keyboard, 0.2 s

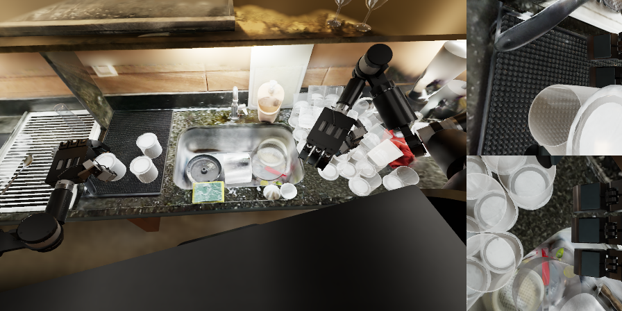R 352 626 402, 31 91 28, 90 -38 22, 34, tips -112 -66 130, -103 -104 130, -79 -123 129, -56 -142 123. L -475 673 374, 14 99 3, -74 8 67, 56, tips -107 55 138, -133 142 133, -94 145 135, -66 157 127. Base. Head -14 57. Camera 767, 0 84 54, 100 0 0

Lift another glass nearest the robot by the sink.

R> d5 f4 s1 q1 x1 L> f4 x2
